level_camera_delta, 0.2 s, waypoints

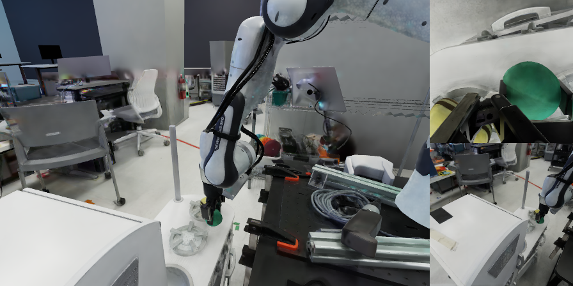R -3 566 652, 1 100 0, -46 0 -89, 54. Camera 627, 0 38 92, 100 0 0

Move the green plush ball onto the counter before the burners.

R513511499500493500459
